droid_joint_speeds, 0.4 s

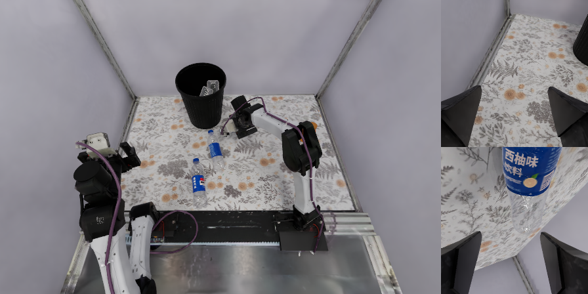R joints 30 122 96 -39 11 -86, 470 -115 91, 46 3 -89, 81 39 44, 76. L joints 15 19 49 -40 -2 0, 180 365 311, 94 29 -19, 30 -95 -1, 84. Camera -123 11 855, 51 1 -86, 0 -100 -1

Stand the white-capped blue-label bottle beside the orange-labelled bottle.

[-0.01, 0.00, 0.00, 0.00, 0.01, 0.00, 0.12, 0.00, 0.00, 0.00, 0.00, 0.00, 0.00, 0.04]
